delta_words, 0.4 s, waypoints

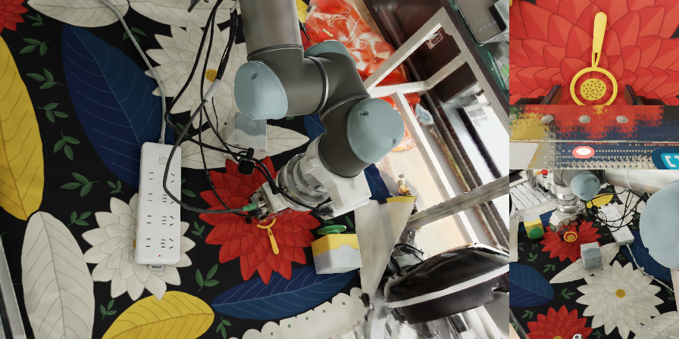R 341 744 289, 0 100 0, -90 0 -43, 74. Camera 760, 36 83 43, 92 -39 0

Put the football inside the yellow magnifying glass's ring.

R right 4 up 72 away 30 open 1
